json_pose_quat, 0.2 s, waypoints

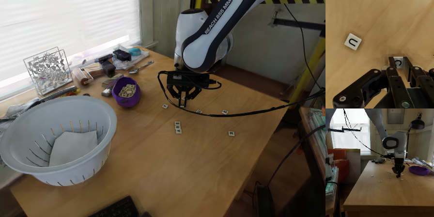R 555 -174 13, 1 0 -100, 99 15 1, 17. Camera 471 475 521, 19 -75 -64, -97 -26 1
{"arm": {"position": [0.555, -0.174, 0.013], "rotation": [0.003, 0.652, 0.758, 0.002], "gripper": 0.017}}

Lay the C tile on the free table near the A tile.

{"arm": {"position": [0.544, -0.151, 0.043], "rotation": [0.000, 0.657, 0.754, -0.001], "gripper": 0.006}}
